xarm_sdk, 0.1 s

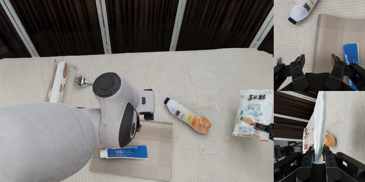R 387 -433 148, 54 77 -35, -6 -38 -92, 16. L 461 -18 128, 17 -24 -96, -98 5 -19, 58. Camera 123 5 878, 51 -3 -86, -5 -100 0
right.set_servo_cartesian([386.6, -433.2, 148.2, -110.9, -9.2, -31.6])
right.set_gripper_position(162)
left.set_servo_cartesian([460.9, -17.7, 127.9, -168.8, -12.8, -95.6])
left.set_gripper_position(578)

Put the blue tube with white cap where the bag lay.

right.set_servo_cartesian([372.6, -426.0, 150.8, -110.5, -9.5, -31.4])
right.set_gripper_position(158)
left.set_servo_cartesian([425.6, 11.6, 123.9, -172.2, -13.1, -94.9])
left.set_gripper_position(579)
